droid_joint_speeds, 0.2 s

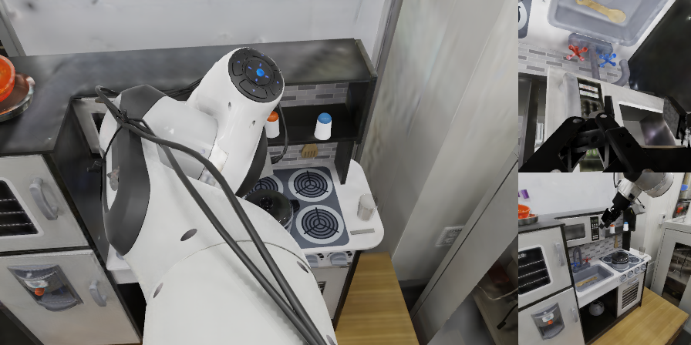R joints -4 5 3 -109 32 142 -40, 703 38 316, 51 32 -80, -34 93 15, 52. Camera 142 0 858, 66 -13 -74, -18 -98 0

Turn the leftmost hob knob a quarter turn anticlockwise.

[-0.08, -0.14, -0.01, -0.53, 1.64, 0.31, -1.17, 0.42]
